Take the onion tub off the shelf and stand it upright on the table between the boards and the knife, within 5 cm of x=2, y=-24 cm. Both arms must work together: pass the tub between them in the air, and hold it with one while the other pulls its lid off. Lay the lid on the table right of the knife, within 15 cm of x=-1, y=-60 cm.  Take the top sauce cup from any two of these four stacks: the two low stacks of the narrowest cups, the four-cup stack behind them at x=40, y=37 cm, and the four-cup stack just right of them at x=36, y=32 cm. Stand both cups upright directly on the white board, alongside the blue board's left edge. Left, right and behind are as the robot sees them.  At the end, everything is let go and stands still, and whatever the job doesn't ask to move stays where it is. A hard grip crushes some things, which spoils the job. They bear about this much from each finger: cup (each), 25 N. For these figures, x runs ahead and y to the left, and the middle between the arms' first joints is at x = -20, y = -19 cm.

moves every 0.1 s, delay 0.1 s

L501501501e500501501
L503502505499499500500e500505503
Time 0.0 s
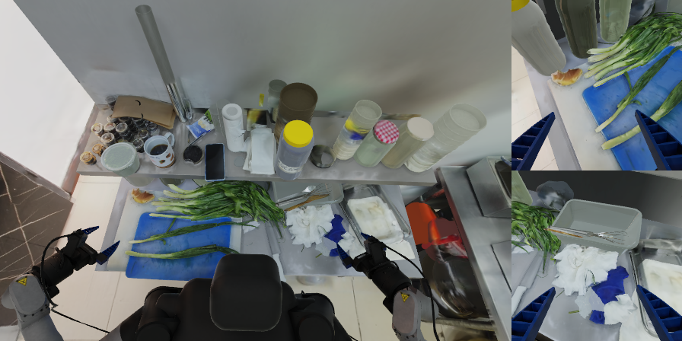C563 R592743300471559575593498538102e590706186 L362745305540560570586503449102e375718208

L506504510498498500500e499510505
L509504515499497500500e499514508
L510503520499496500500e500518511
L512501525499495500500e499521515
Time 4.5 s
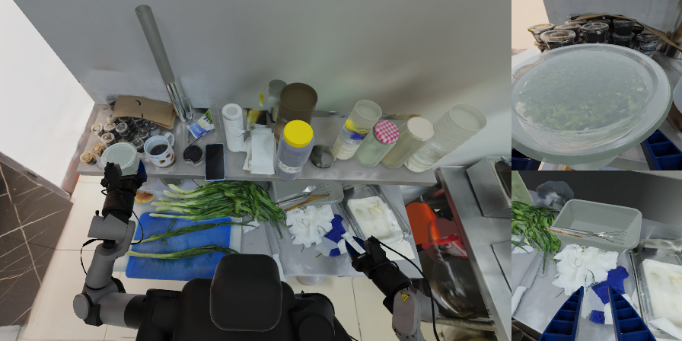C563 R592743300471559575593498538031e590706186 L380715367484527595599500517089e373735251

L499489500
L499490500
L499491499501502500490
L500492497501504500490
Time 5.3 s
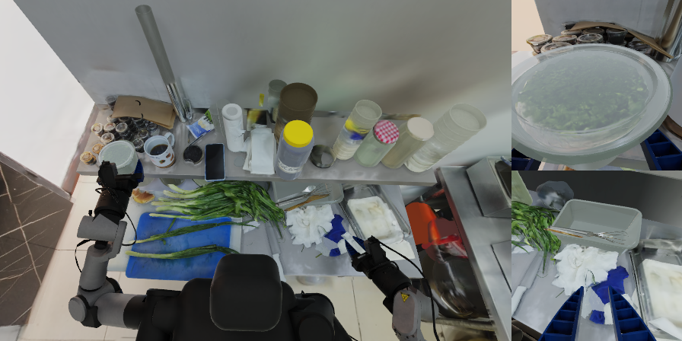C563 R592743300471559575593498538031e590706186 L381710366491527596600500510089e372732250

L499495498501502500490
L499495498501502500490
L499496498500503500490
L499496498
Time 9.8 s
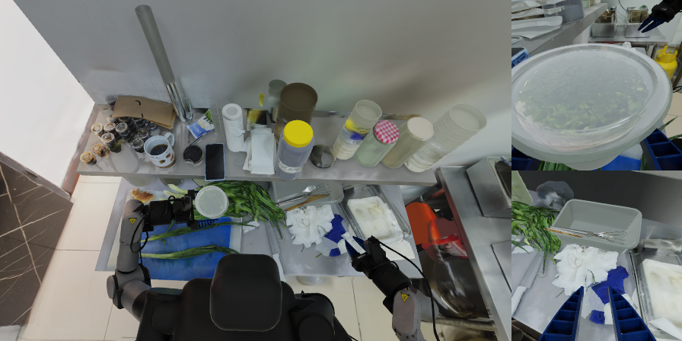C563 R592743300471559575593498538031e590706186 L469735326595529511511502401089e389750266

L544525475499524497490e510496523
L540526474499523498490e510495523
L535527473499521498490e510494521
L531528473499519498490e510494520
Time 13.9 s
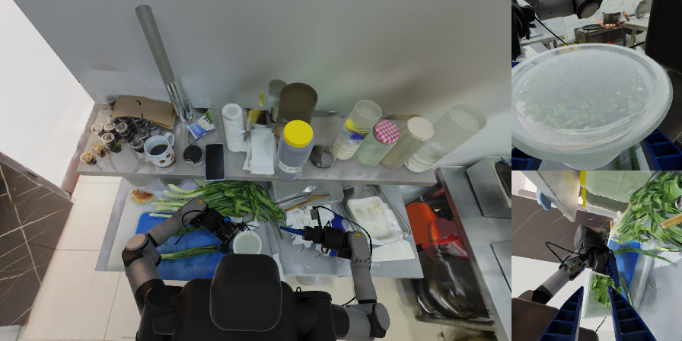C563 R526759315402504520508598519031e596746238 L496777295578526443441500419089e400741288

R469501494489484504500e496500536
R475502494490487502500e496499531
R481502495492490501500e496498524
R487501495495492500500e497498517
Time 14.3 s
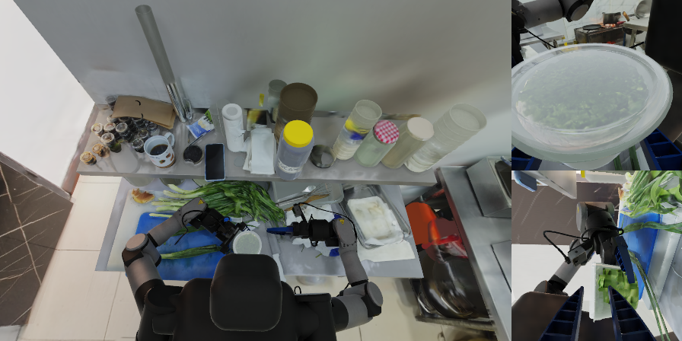C563 R514760312400500499500600504031e595746251 L496777295578526443441500419089e400741288

R493501498497495499500e498498511
R498500500e500499504
hold
hold
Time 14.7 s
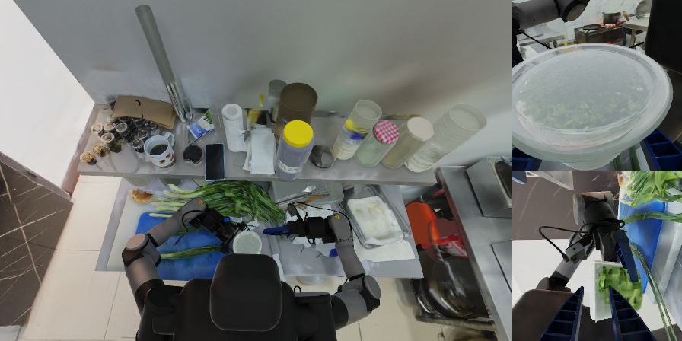C563 R511760311400500493500600500031e594746255 L496777295578526443441500419089e400741288

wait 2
R494500498
R488499497
R485499496
R485500496e503496500
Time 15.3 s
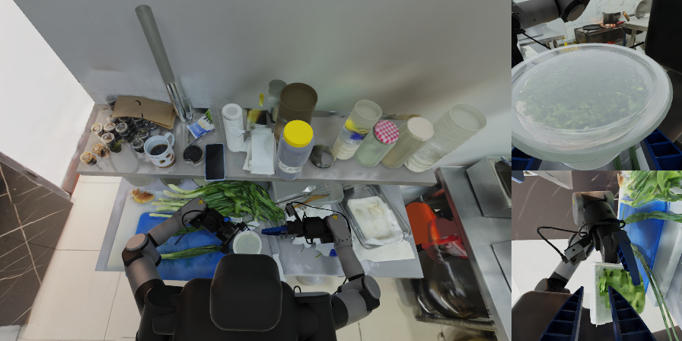C563 R508759310400501493501600500031e594746255 L496777295578526443441500419089e400741288

R485499496e504495501
R486500495
R485498496
R489499497
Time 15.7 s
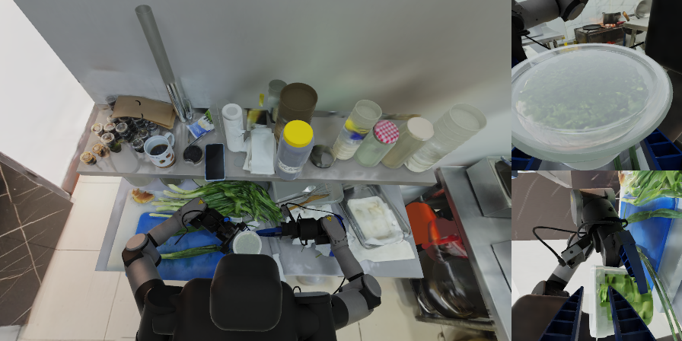C563 R502759309400501494501600500031e594745255 L496777295578526443441500419089e400741288

R495499498500500501469
R499500499500500501469e503497501
R500500499500500501484e503496501
R500500499500500500493
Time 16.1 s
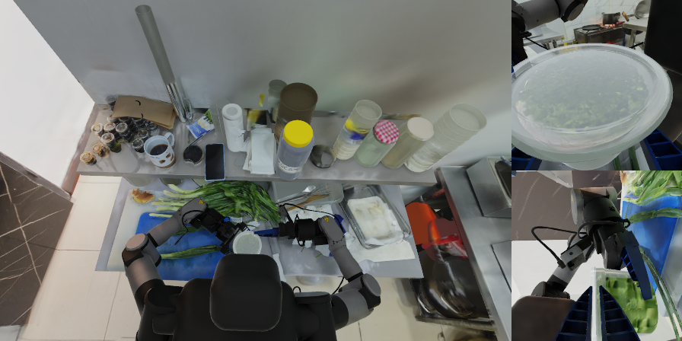C563 R501759309400500494500600500008e594745255 L496776295578526442440500420089e400741288

R500500499500500500493
R500500499500500500493
R499494500
R499488500
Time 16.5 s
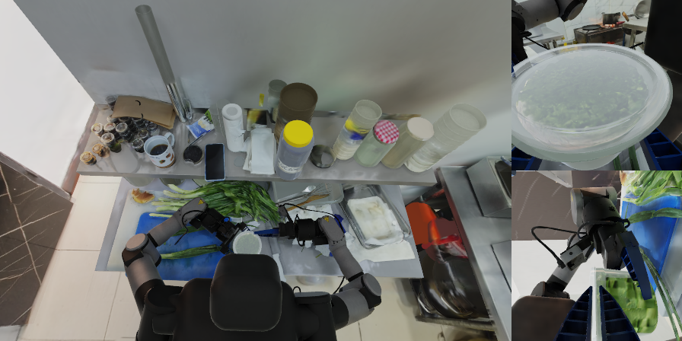C563 R501759309400500494500600500008e595745256 L496776295578526443440500420089e400741288

R499483500
R499486499 L500502501
R503486498 L499504500
R508485497 L499505500
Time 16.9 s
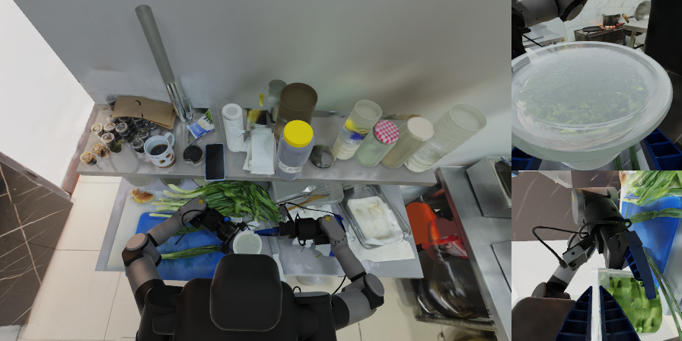C563 R501755308400501494501600500008e596743255 L496776295578526443441500420089e400741288

R512491497
R512491497
R511491498e510486497
R511491498e511486498
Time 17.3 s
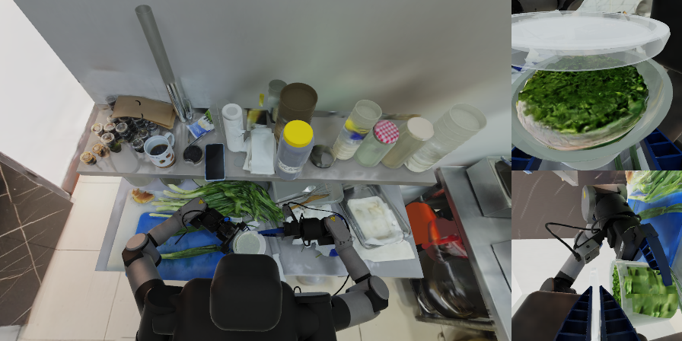C563 R506750307400499493499600500008e599740254 L496777296578526443441500419089e400741288

R507496498
R503498500
hold
hold
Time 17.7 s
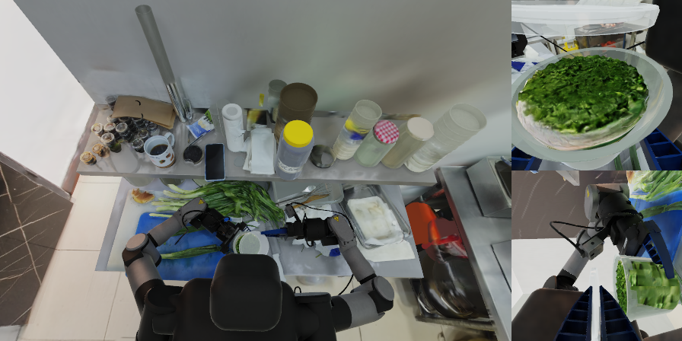C563 R507749306400500493500600500008e601738252 L496777295578526443441500419089e400742288

hold
R501500501500501501492e500500499
R501500499500502504492e499504494
R501501497499505508492e497509486
R502502495499508512492e495514478
R505503494499511514492e493516471
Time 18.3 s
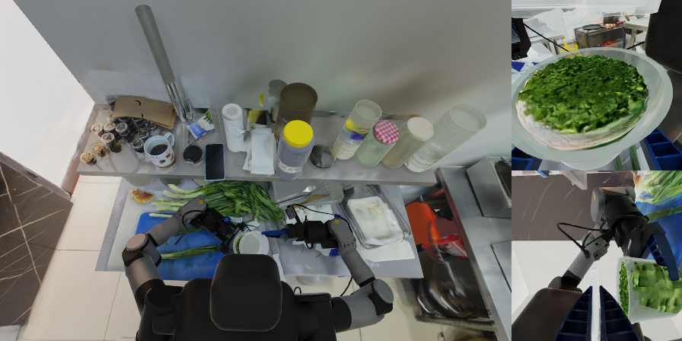C563 R508749306400492498492600501008e600739249 L496777295578526443441500419089e400742288

R509504495498514516492e490517464
R515506497497519517492e487517458
R521511499497524516492e485514451
R528516499496528515492e482510447
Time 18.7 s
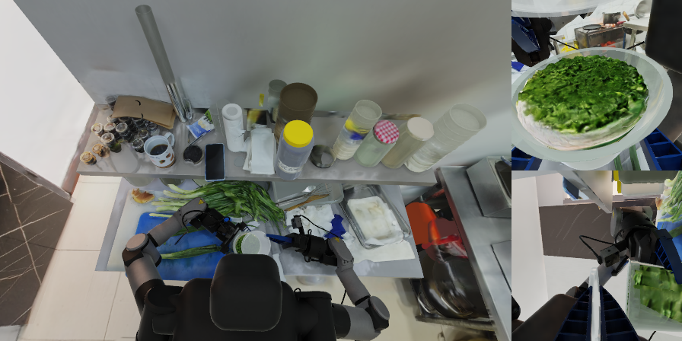C563 R513750305407469521470595505008e596746234 L496777295578526443441500419089e400742288

R535521498495531512492e478506444
R541527495493534509492e475500441
R547532491492537505493e472494441
R551537484490538501492e470488443
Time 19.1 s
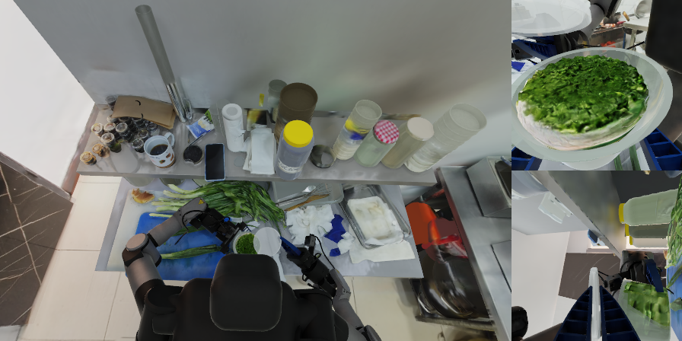C563 R528758304433458561460590517008e587747212 L496777295578526443441500419089e400742288

R555540476488538498493e468483446
R555542469487536495492e467479451
R553541462485534492493e467476457
R549538457484531491492e468474462
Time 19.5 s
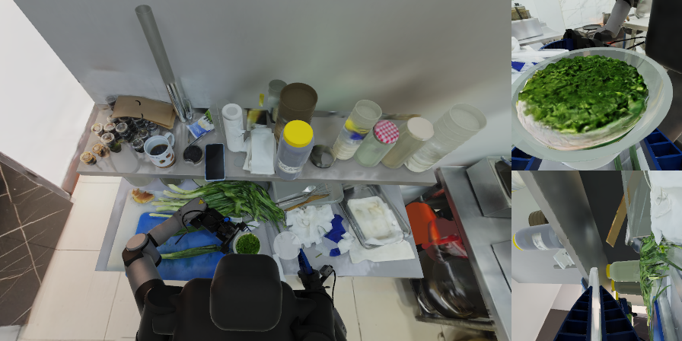C563 R551773295473473593476595521008e575741191 L496777295578526443441500419089e400742288

R543532454485527491493e470474469
R536527456486522491492e474477476
R529521461487518492492e479480482
R521515469490513494492e484484487
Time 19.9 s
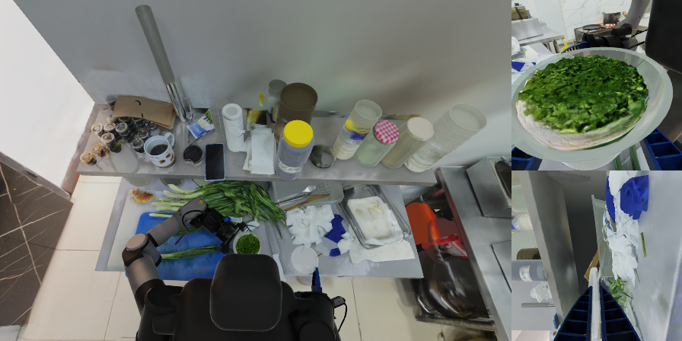C563 R570787276510496599497600504008e564731179 L496777295578526443441500419089e400742288

R511508481495507497492e490491493
R505503492498503499492e495497497
R502501498
hold
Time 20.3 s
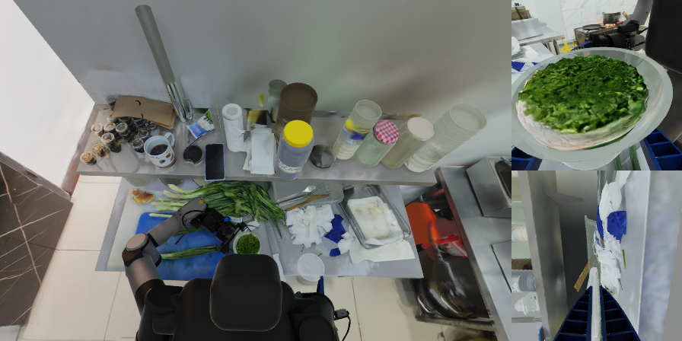C563 R573789271516500599500600500008e560728177 L496777295578526443441500419089e400742288

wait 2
R499506500500503500493
R498512500500506500492
R497514501500507500493
R497514502500507500493
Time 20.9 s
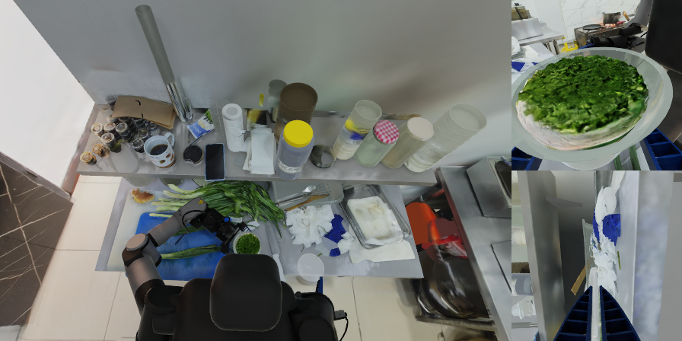C563 R572792271522500597500600500008e556731177 L496777295578526443441500419089e400742288

R498510501500505500493
R498511501501504501493
R498513501501504500493e500513507
R497515502500504500493e501514508
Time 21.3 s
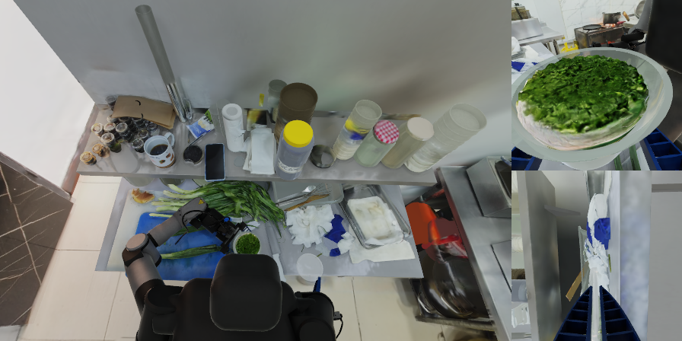C563 R572797271529500596500600500008e552735179 L496777295578526443441500419089e400742288

R496515502500502501493
R498513501500503500492
R498507501500502500517
R499503501500501500517
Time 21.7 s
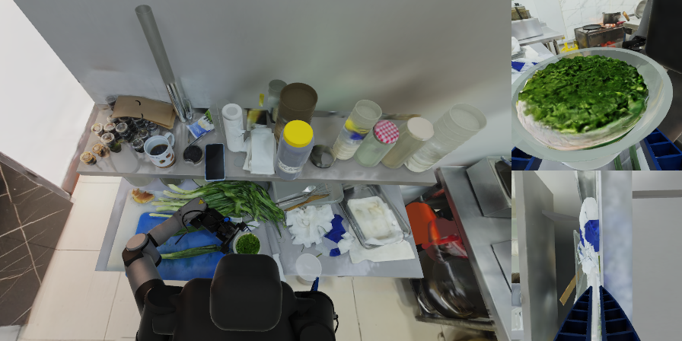C563 R571802271533500594500600500011e551740181 L496777295578526443441500419089e400742288

R500501501500500500512
hold
hold
hold
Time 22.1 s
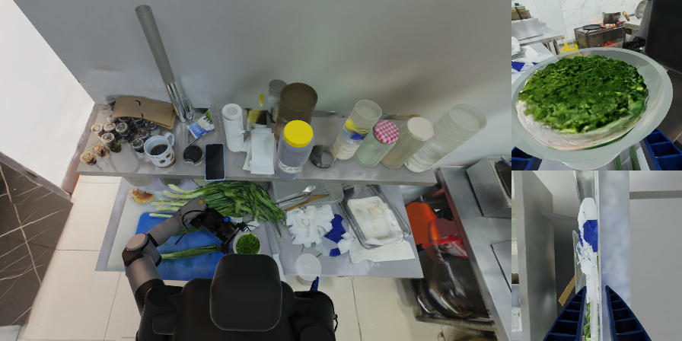C563 R571802271533500594500600500023e551740182 L496777295578526443441500419089e400742288

hold
R502500495
R505499489
R507499486
R508500485e511495498
R505500491e510497499
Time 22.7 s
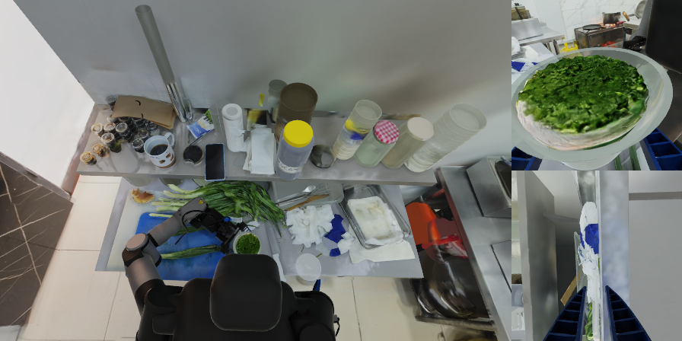C563 R573802268533500594500600500023e552739181 L496777295578526443441500419089e400742288

R499495497496497495540
R499488500494496490540
R502489498495498492540
R501489498495498492540
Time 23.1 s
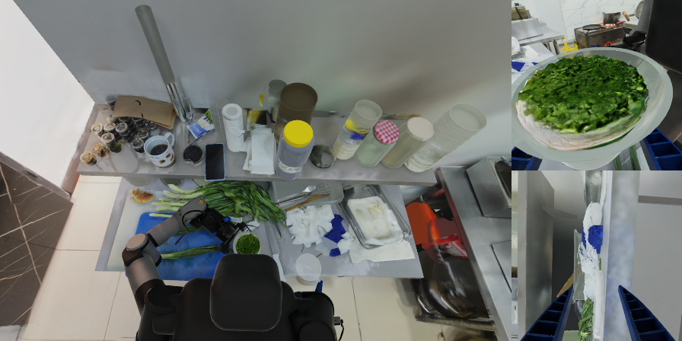C563 R574799266530503595510599494069e556734179 L496777295578526443441500419089e400742288

R500487498493496490533
R501489497495497493517
R501489497495497492505
R500487498493496489500
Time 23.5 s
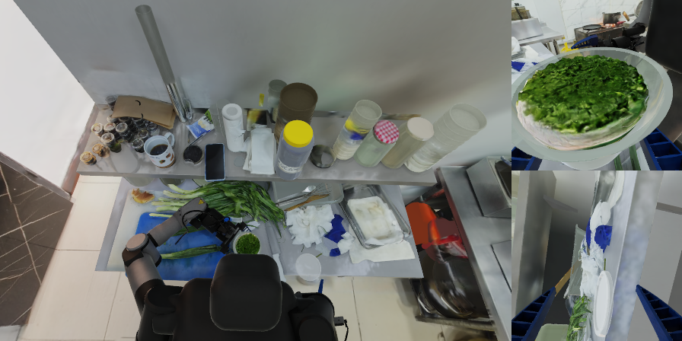C563 R574795266527506596521597488101e557728176 L496777295578526443441500419089e400742288

R502489498495498492500
R501489498495498492500
R500487498493496490500
R501489498495497492500
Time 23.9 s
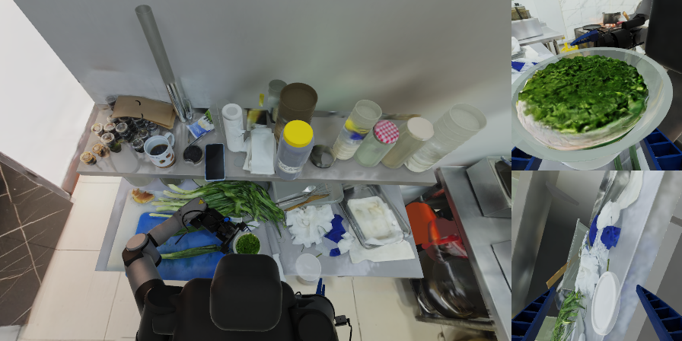C563 R574791266523511597534592481102e557721173 L496777295578526443441500419089e400742288

R501489498495497492500
R501487499493497490500
R501489498494498492500
R501489498495497492500
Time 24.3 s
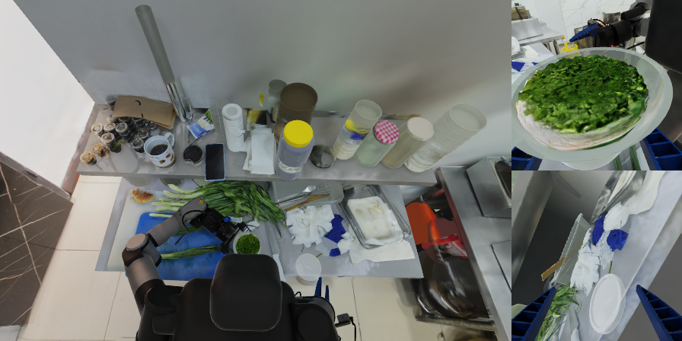C563 R574786266521517596548584475102e557712171 L496777295578526443441500419089e400742288

R501487498493496489500
R501490498495497492500
R500495498498499497500
hold
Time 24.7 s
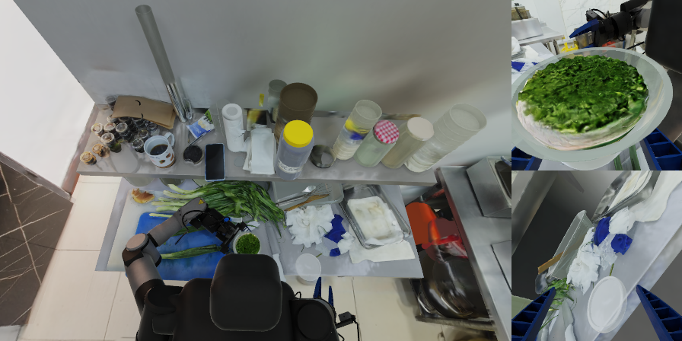C563 R574782265519521596557578472102e556706170 L496777295578526443441500419089e400742288

hold
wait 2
R495499506501496500500e505502501
R480495522504486499500e520509505
R460489541508474496500e539518512
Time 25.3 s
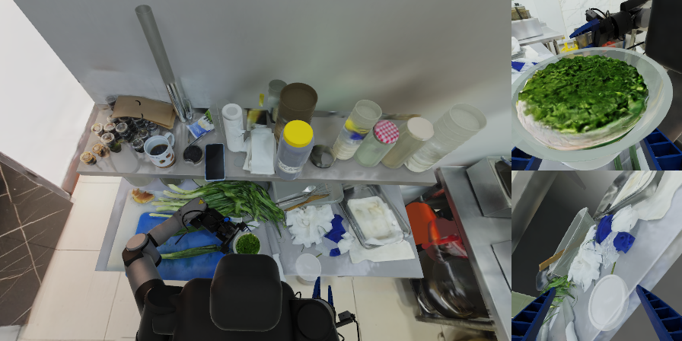C563 R572782267514520597559577476102e559707171 L496777295578526443441500419089e400742288

R442483550511463493500e554524521
R430479548513455490500e564526533
R428478539516451485500e568525545
R432481526517451481500e566520556
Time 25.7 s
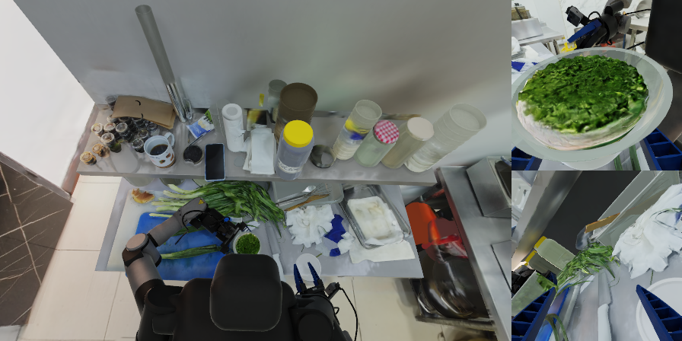C563 R547776284461507592569569524102e579715181 L496777295578526443441500419089e400742288

R444487515518454477500e559511561
R458493507518459476500e548502561
R473497505516466478500e537496555
R485500504513475482500e525492543
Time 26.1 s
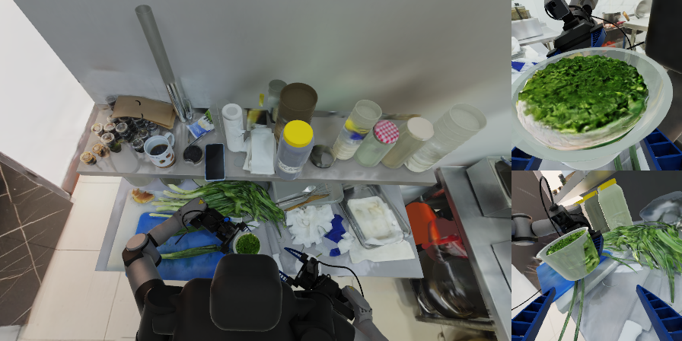C563 R525772288416511553553536577102e601719203 L496777295578526443441500419089e400742288

R494500504509486488500e514493526
R498499502503495495500e505497510
hold
hold
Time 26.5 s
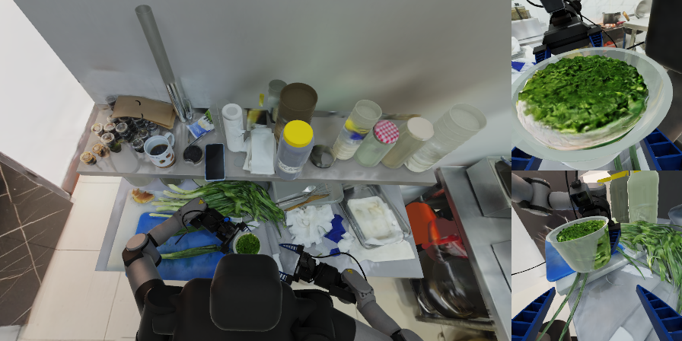C563 R523772289410518539542520588102e607717214 L496777295578526443441500419089e400742288

hold
hold
R495499501501497499500e501503505
R484496503504490496500e504507518
R474491507508483492500e508510532
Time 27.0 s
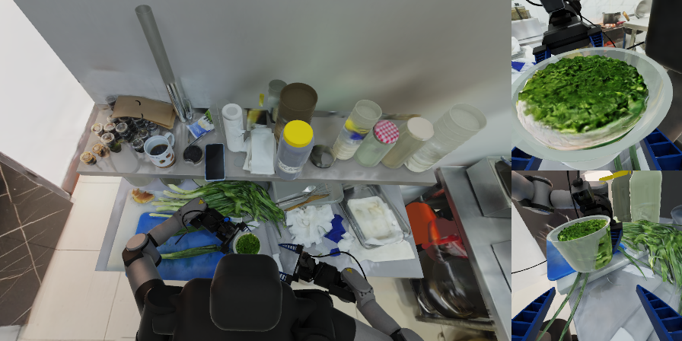C563 R520772289408521534537518591102e608718217 L496777295578526443441500419089e400742288

R472489511511480489500e508509540
R477489513512483489500e507505538
R485491511509490493500e504502527
R493495505505496497500e502500512
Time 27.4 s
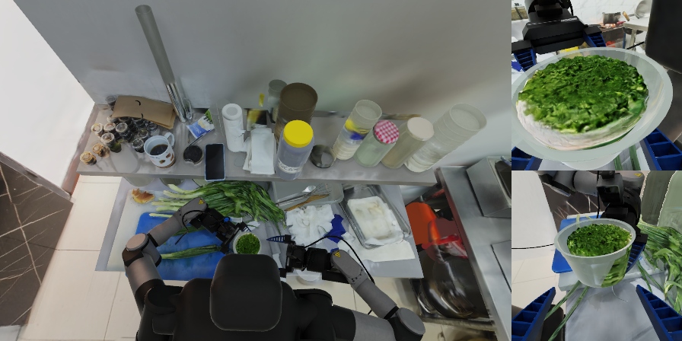C563 R512770293406530517519503598102e610720228 L496777295578526443441500419089e400742288

R498499501
hold
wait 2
R494500501
R488501503
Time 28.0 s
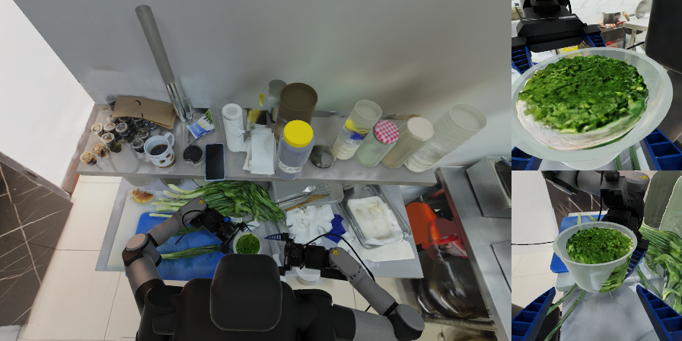C563 R510769293406531516517500599102e610720231 L496777295578526443441500419089e400742288

R485500503
R484499503
R485499502
R486499502
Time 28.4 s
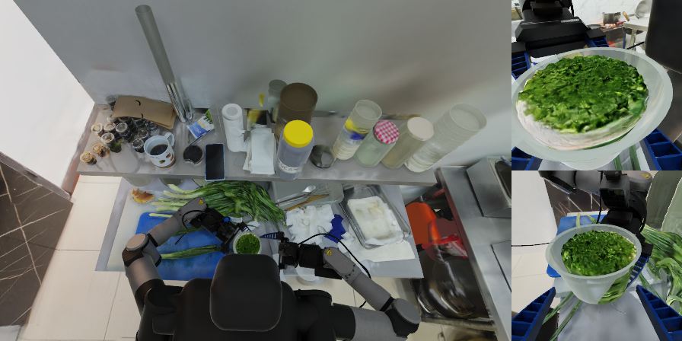C563 R505770295407532516517500599102e610722234 L496777295578526443441500419089e400742288

R488500502
R492499501
R493499501
R492499501
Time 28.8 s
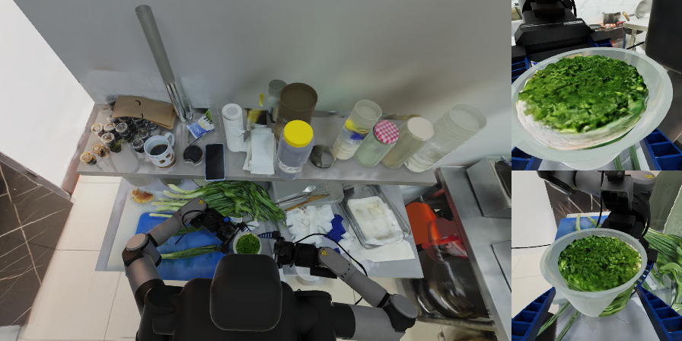C563 R501770295406532516517500599102e609724237 L496777295578526443441500419089e400742288

R491499501
R491499501
R492499501
R493499501
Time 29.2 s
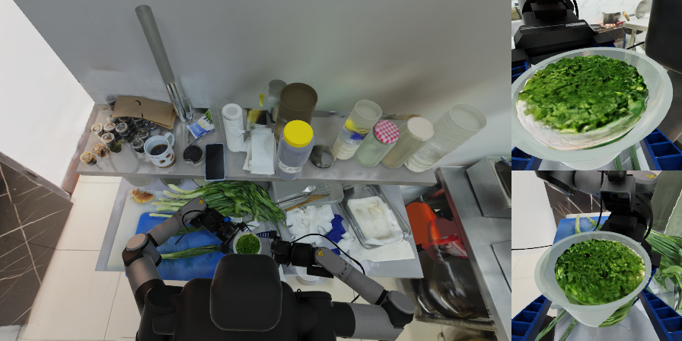C563 R498770296406532516517499599102e609725239 L496777295578526443441500419089e400742288

R493499501
R494499501
R494499500
R495499500
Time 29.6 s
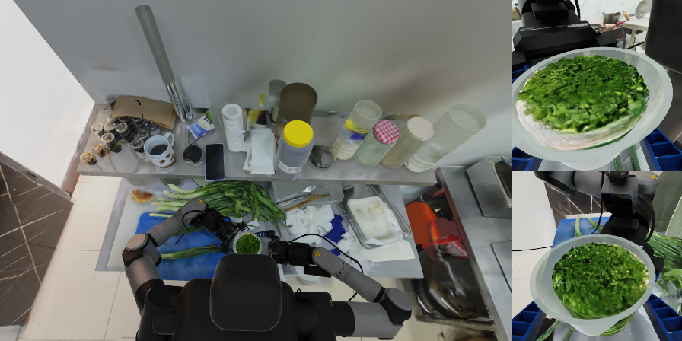C563 R496770296406531516517499599102e609726241 L496777295578526443441500419089e400742288

R495499500
R496500501
R496499501
R496499501
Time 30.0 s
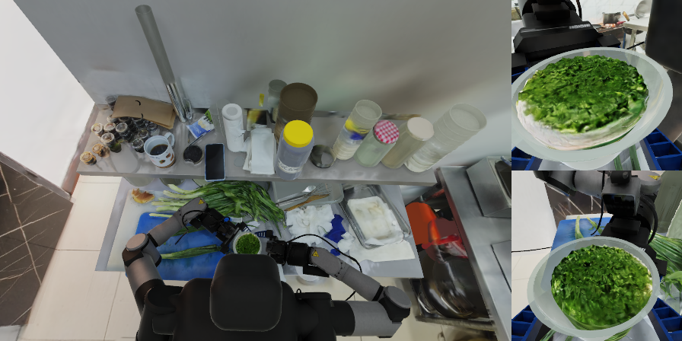C563 R494770297406531516517499599102e608726243 L496777295578526443441500419089e400742288

R496500501
R495499500
R496499501
R496499500
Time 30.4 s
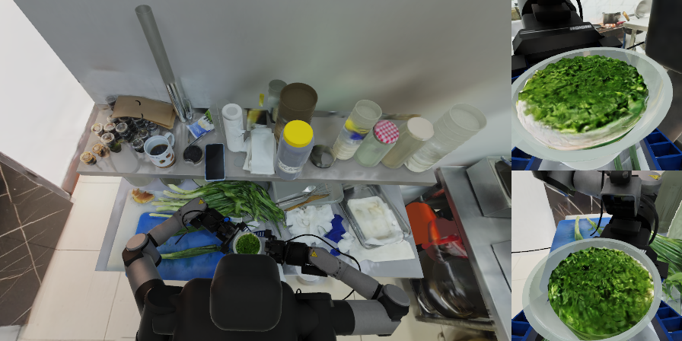C563 R493770297406531516517499599102e608727244 L496777295578526443441500419089e400742288

R496500500
R496500500
R497499500499500501460
R498499500499500500460
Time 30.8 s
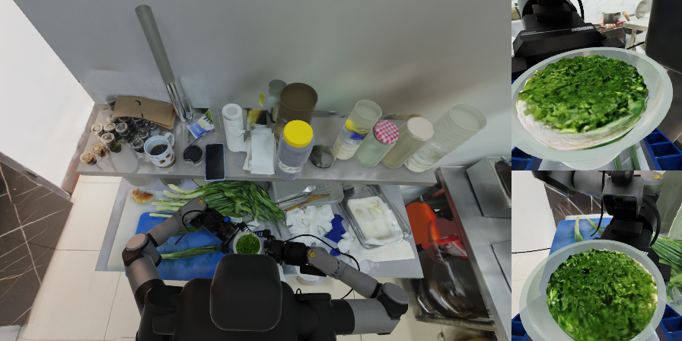C563 R492771297406531516517499599100e608727245 L496777295578526443441500419089e400742288

R499499500500500500460
R499499500500500501460
R499499500500500501460
hold
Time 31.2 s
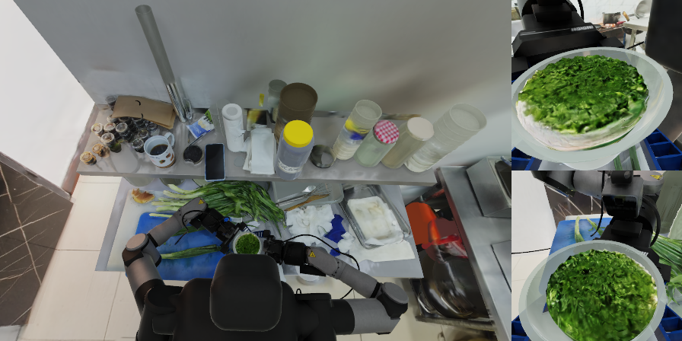C563 R492771297406531516517500599098e608727245 L496777295578526443441500419089e400742288

hold
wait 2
L500499500500500500514
L500499500500500500514
L500500500500500500511
